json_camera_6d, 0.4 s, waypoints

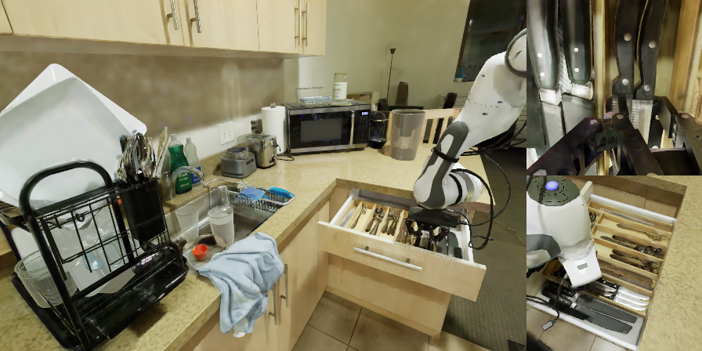R 595 254 949, 7 93 37, -83 -15 54, 33. Camera 498, -6 -93 -37
{"arm": {"position": [0.595, 0.254, 0.949], "rotation": [-0.558, 0.344, -0.755, -0.827, -0.150, 0.542], "gripper": 0.033}}

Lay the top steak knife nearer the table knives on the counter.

{"arm": {"position": [0.583, 0.263, 0.929], "rotation": [-0.561, 0.335, -0.757, -0.825, -0.157, 0.543], "gripper": 0.033}}
